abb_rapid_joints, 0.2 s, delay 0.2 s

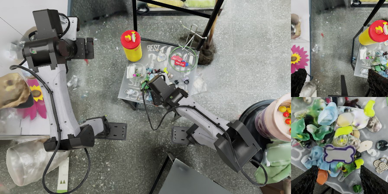R joints 47 70 34 -34 9 23, 187 -51 55, 34 14 -93, 37 -93 0, 66. L joints 13 77 99 -84 5 10, 273 261 318, 46 2 -89, 3 -100 -1, 94. Camera -30 -17 982, 20 4 -98, 6 -100 -3
T_ROB_R: MoveAbsJ [46.7,70.0,33.8,-33.9,8.8,23.1], vmax, fine, tool0;
T_ROB_R: g_MoveTo 65.8;
T_ROB_L: MoveAbsJ [13.0,76.9,98.8,-84.3,5.1,9.7], vmax, fine, tool0;
T_ROB_L: g_MoveTo 94.0;

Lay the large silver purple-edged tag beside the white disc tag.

T_ROB_R: MoveAbsJ [46.0,74.9,32.3,-26.4,10.6,23.1], vmax, fine, tool0;
T_ROB_R: g_MoveTo 65.4;
